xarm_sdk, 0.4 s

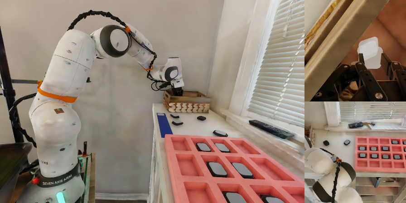R 699 281 46, 34 15 -93, 83 41 37, 35. Camera 150 -474 286, 39 89 -26, 92 -38 7
arm.set_servo_cartesian([699.5, 280.9, 46.4, 158.1, 0.6, 115.9])
arm.set_gripper_position(335)

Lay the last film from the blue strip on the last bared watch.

arm.set_servo_cartesian([702.9, 283.9, 57.5, 157.6, 1.2, 114.5])
arm.set_gripper_position(528)
